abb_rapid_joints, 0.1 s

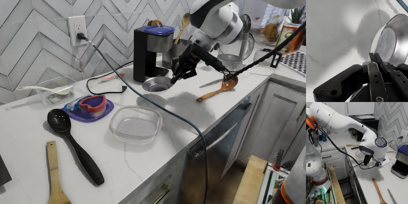R joints -10 -6 -18 -131 37 131 -5, 519 -173 99, 37 34 -87, 64 59 50, 3. Camera 159 509 468, 47 -70 -53, -81 -58 6
MoveAbsJ [-9.6,-5.5,-18.1,-131.3,37.1,131.2,-4.9], vmax, fine, tool0;
g_MoveTo 3.3;

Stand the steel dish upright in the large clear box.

MoveAbsJ [-9.6,-7.5,-18.0,-132.6,36.0,131.2,-4.0], vmax, fine, tool0;
g_MoveTo 0.5;
